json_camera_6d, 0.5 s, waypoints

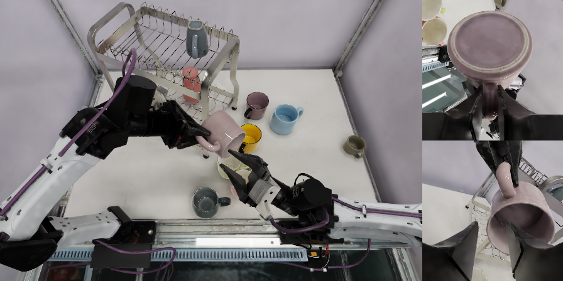R 42 50 593, -86 -51 -3, 50 -84 -21, 39. L -19 -15 582, 76 -2 65, 45 -71 -55, 16. Camera 848, -2 -50 -87
{"right": {"position": [0.042, 0.050, 0.593], "rotation": [-0.082, 0.192, -0.978, 0.500, -0.841, -0.207], "gripper": 0.039}, "left": {"position": [-0.019, -0.015, 0.582], "rotation": [-0.472, -0.706, 0.528, 0.447, -0.708, -0.547], "gripper": 0.016}}

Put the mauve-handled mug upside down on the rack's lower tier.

{"right": {"position": [0.069, 0.077, 0.619], "rotation": [-0.173, 0.008, -0.985, 0.457, -0.885, -0.088], "gripper": 0.040}, "left": {"position": [-0.073, 0.015, 0.601], "rotation": [-0.384, -0.873, 0.301, 0.471, -0.466, -0.749], "gripper": 0.000}}
